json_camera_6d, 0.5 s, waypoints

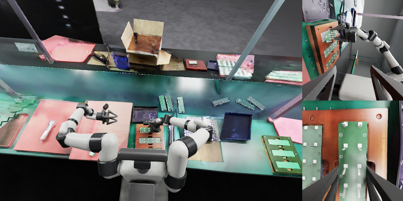R -7 237 1273, -50 57 66, -5 -78 63, 45. L -256 131 1147, 98 15 14, 20 -60 -77, 62. Camera 1235, 3 -56 -83
{"right": {"position": [-0.007, 0.237, 1.273], "rotation": [-0.865, -0.278, -0.418, -0.055, -0.775, 0.629], "gripper": 0.045}, "left": {"position": [-0.256, 0.131, 1.147], "rotation": [0.028, -0.784, 0.620, 0.201, -0.603, -0.772], "gripper": 0.062}}

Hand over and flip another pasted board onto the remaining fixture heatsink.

{"right": {"position": [-0.007, 0.235, 1.275], "rotation": [-0.883, -0.251, -0.396, -0.037, -0.805, 0.592], "gripper": 0.054}, "left": {"position": [-0.255, 0.131, 1.147], "rotation": [0.022, -0.784, 0.620, 0.197, -0.604, -0.772], "gripper": 0.062}}
